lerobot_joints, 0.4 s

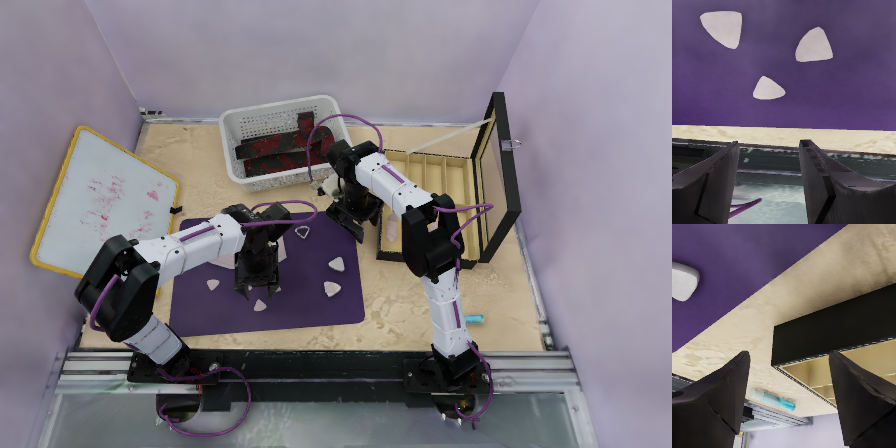R joints 31 129 111 -75 0 -24, 343 -117 74, -6 -4 -100, 82 -58 -3, 60. L joints -40 91 60 -60 -1 -49, 164 131 75, -2 2 -100, 14 -99 -2, 44. Camera -158 -18 990, 49 -2 -87, 3 -100 4
{"right_j1.pos": 31.1, "right_j2.pos": 128.5, "right_j3.pos": 110.7, "right_j4.pos": -74.9, "right_j5.pos": 0.4, "right_j6.pos": -24.0, "right_grip.pos": 67, "left_j1.pos": -40.4, "left_j2.pos": 91.3, "left_j3.pos": 60.3, "left_j4.pos": -60.2, "left_j5.pos": -0.7, "left_j6.pos": -49.4, "left_grip.pos": 49}

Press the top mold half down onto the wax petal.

{"right_j1.pos": 37.5, "right_j2.pos": 125.8, "right_j3.pos": 105.4, "right_j4.pos": -69.6, "right_j5.pos": 0.3, "right_j6.pos": 6.7, "right_grip.pos": 69, "left_j1.pos": -35.5, "left_j2.pos": 86.0, "left_j3.pos": 55.8, "left_j4.pos": -60.1, "left_j5.pos": -0.7, "left_j6.pos": -37.7, "left_grip.pos": 50}
